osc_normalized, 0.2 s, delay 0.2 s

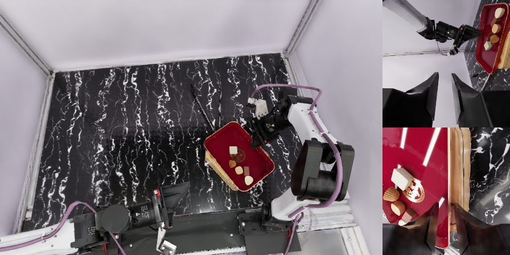R 274 -303 84, 9 49 -87, 47 -79 -40, 26. L 94 -31 273, 18 -98 -11, -6 10 -99, 20. Camera -19 -45 915, 41 -3 -91, -9 -100 -1

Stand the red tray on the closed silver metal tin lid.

[-0.018, -0.024, 0.091, 0.016, 0.043, 0.009, 0.38, 0.000, 0.000, 0.000, 0.000, 0.000, 0.000, 0.53]
